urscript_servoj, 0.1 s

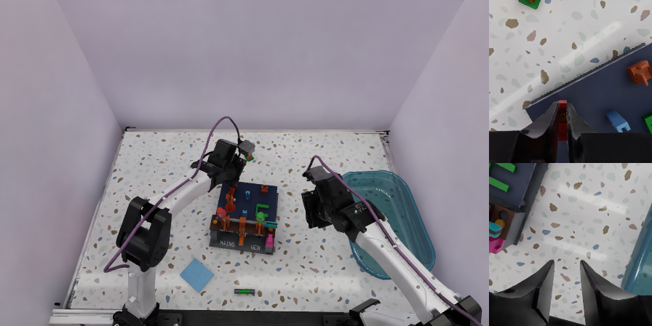R joints 26 72 64 -47 5 6, 277 -178 180, 54 18 -82, 32 -95 0, 29. L joints -28 117 90 -23 4 6, 454 57 99, 54 -37 -76, -57 -82 0, 8. Camera -94 14 996, 56 1 -83, 1 -100 -1
servoj([0.4557, 1.2641, 1.1184, -0.8128, 0.0836, 0.1056]) # right
rq_move(170) # right
servoj([-0.4864, 2.0356, 1.5685, -0.3945, 0.0678, 0.0981]) # left
rq_move(230) # left

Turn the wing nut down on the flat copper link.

rq_move(168) # right
servoj([-0.4624, 2.0630, 1.6223, -0.4663, 0.2009, 0.2903]) # left
rq_move(255) # left
